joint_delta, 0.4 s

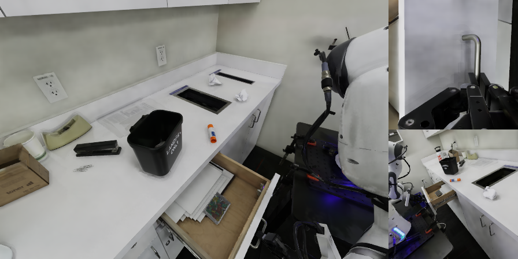R joints 38 59 37 -118 -90 96 68, 271 372 -128, 70 -41 -59, -60 11 -79, 9. Camera 394 622 487, 35 -68 -65, -89 -46 0

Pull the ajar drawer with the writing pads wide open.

R505501511497511496511491
